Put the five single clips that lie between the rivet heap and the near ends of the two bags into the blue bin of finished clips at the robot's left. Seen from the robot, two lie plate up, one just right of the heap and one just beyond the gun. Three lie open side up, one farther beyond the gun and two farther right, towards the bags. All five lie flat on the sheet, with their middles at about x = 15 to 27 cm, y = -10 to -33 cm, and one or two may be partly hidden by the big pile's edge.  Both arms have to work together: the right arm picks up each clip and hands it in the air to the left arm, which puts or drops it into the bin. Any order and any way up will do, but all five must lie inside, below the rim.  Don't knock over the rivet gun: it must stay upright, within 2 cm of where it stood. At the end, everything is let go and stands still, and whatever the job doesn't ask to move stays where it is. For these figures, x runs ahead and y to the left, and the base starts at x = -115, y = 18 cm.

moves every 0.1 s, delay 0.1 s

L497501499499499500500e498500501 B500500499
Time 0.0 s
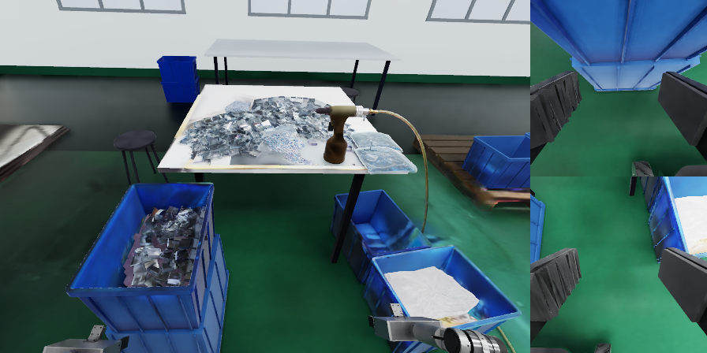C536 R599705343498586551600501502072e605631233 L393712331503585553600498497072e386629222 E500536

R502500500 L490503500497497499500e493500506
R502500500 L477505500494495499500e484500512
L466505499492492499500e475499517
L455502498489489499500e468496522
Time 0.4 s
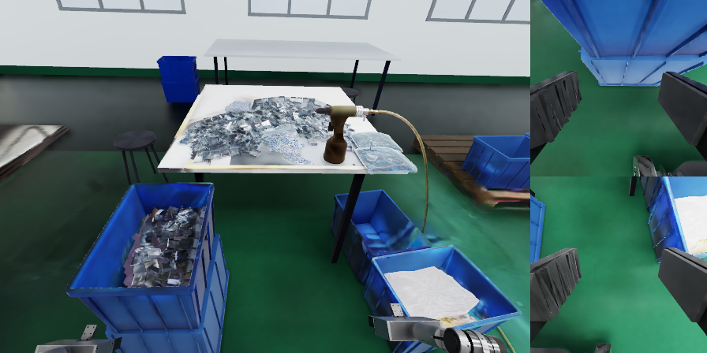C536 R599705343498586552600501502072e605631233 L383715330499589545600498505072e379628227 E500536

L444497497487487499500e462493527
L438490497486485499500e457488530
L433482494485483500500e454482533
L432471492485482501500e453476534
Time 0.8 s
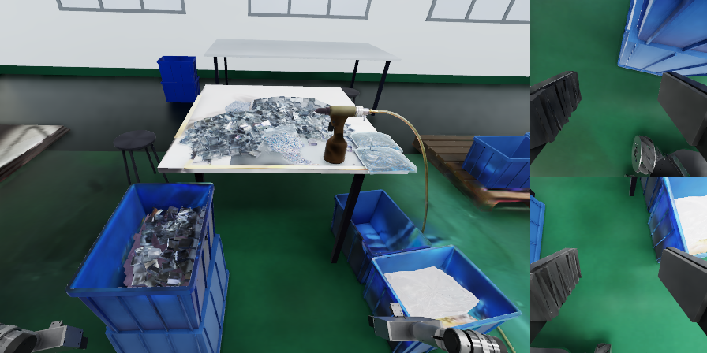C536 R599705343498586552600501502072e605631233 L356711326492597522596501528072e362622240 E500536

L431459490484481501500e452469535
L436448487484479501500e454463534
L442437485485478501500e456457531
L450429483485479501500e460452528
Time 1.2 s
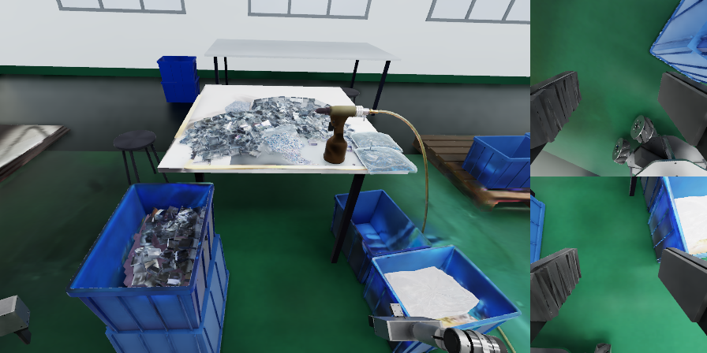C536 R599705343498586552600501502072e605631233 L327690319488599493582514555072e342607253 E500536

L457422484487480501500e464448525
L466418482488481501500e469447519
L473417480489482501500e475448515
L483421481491484501500e481451511
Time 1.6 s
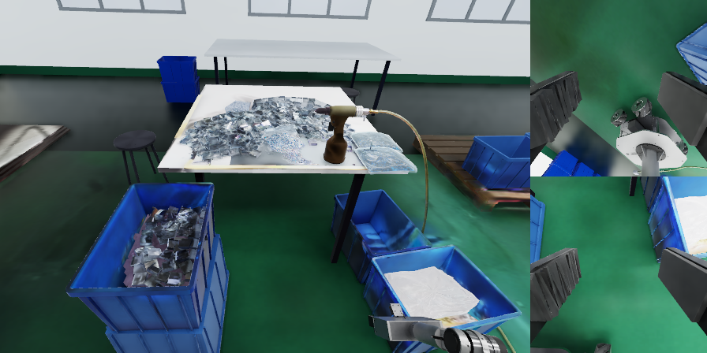C536 R599705343498586552600501502072e605631233 L312654309492595469562530573072e329585262 E500536

L488426483492486501500e485454508
L493436484493489500500e489460505
L497449487495491500500e493469502
L499463490497494500500e495478500
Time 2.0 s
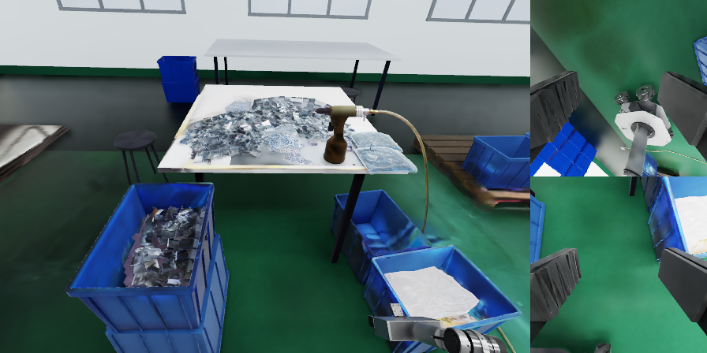C536 R599705343498586552600501502072e604631233 L308626301497590456547539579072e323568265 E500536

L500481495499497500500e498489499
L501495499e499497500
L502501501
L502502501
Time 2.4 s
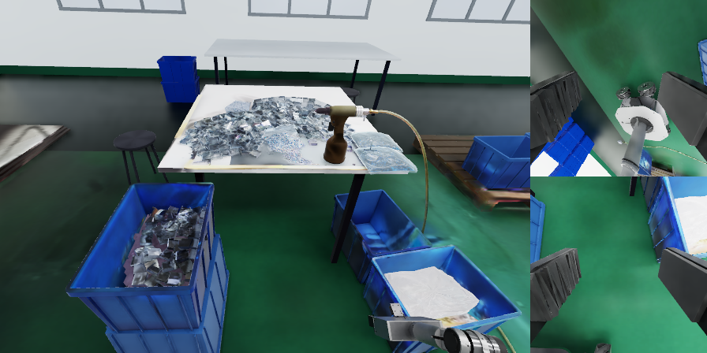C536 R599705343498586552600501502072e604631233 L307620299498589455545541579072e322563265 E500536

L502503501
L502503502
L502502502
L502501501
L501501500
hold
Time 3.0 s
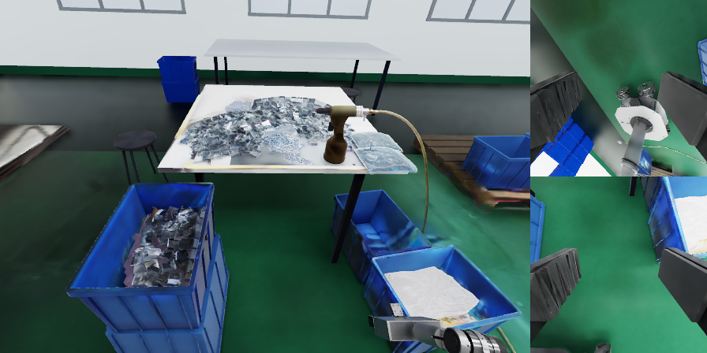C536 R599705343498586552600501502072e606631233 L308620300498589455545541580072e322563265 E500536

hold
R507497501500501500500e505500500
R526488503500505502500e516499501
R548475506501510503500e531496501
R564461508502513504500e545492501
R569446508503514505500e556486501
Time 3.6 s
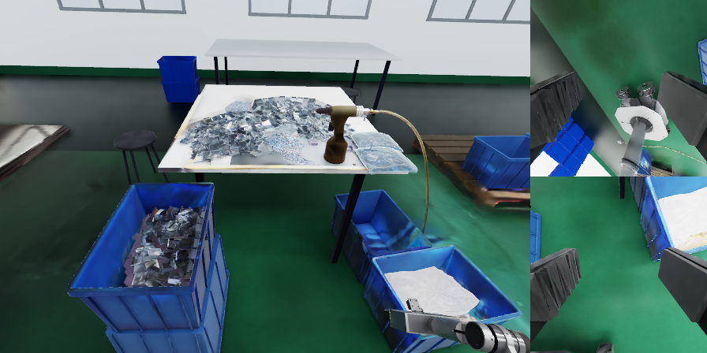C536 R616695345500585552599507488072e618628234 L308620300498589455545541580072e322563265 E500536

R568431508504513505500e564478502
R558420506505509505500e567470503
R541416500503506505500e566462504
R523416495501502503500e562456508
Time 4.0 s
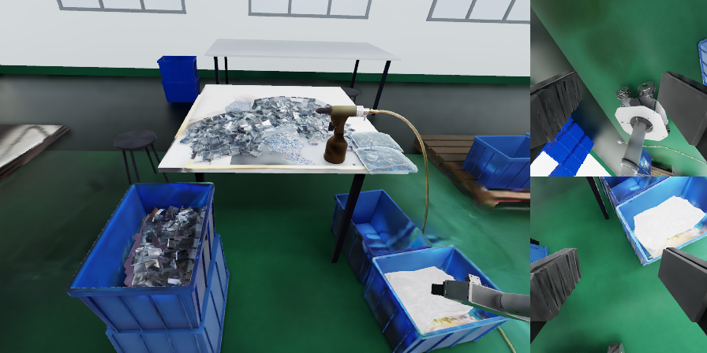C536 R640662346501583556594518473072e644617235 L308620300498589455545541580072e322563265 E500536

R506422490499498502500e556452510
R493434483497496500500e548450511
R488447479496495498500e538453511
R486461478495494497500e528459511
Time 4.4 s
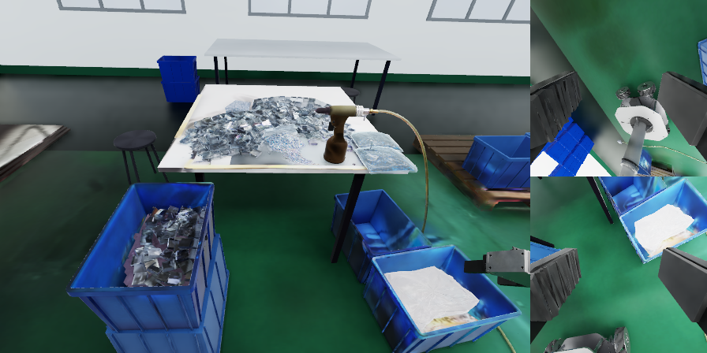C536 R638633339497585553595519476072e664599239 L308620300498589455545541580072e322563265 E500536

R488474482496495497500e519468510
R493488488497497498500e510482506
R498496496e504493503
hold
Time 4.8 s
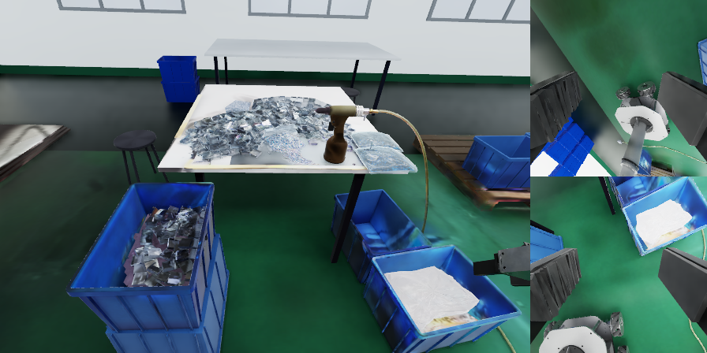C536 R635626334496587549597515480072e671589241 L308620300498589455545541580072e322563265 E500536

hold
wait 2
R502499501e501497502
R505496502499501500500e505491505
R510492504497502499500e508482509
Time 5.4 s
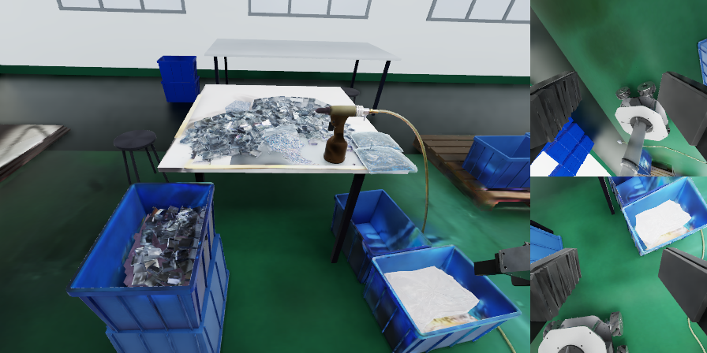C536 R635625334497588548597515479072e672585242 L308620300498589455545541580072e322563265 E500536

R514487507497503498500e511473513
R517481510497504497500e512464516
R517476512496504497500e512456521
R514470515496505497500e509450525
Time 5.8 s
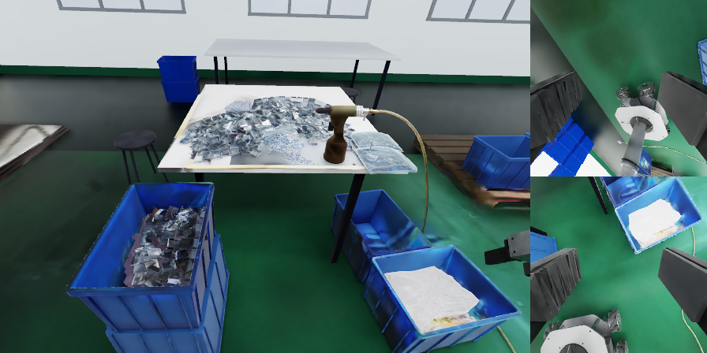C536 R642617338502590543596511473072e676571249 L308620300498589455545541580072e322563265 E500536

R510467517495505497500e505445529
R503462521496505496500e499440533
R495458523496505497500e492438535
R485457524496504497500e484438537
